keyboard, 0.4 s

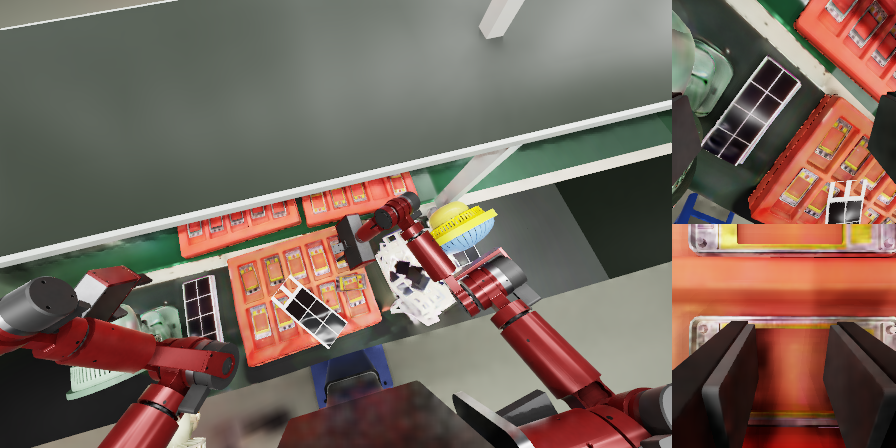R 14 844 175, -38 91 -12, -31 0 95, 29. L -460 605 29, -8 96 26, 57 -17 81, 78. Camera 904, 0 95 31, 100 0 0

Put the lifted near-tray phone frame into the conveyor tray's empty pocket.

R> r16 s1
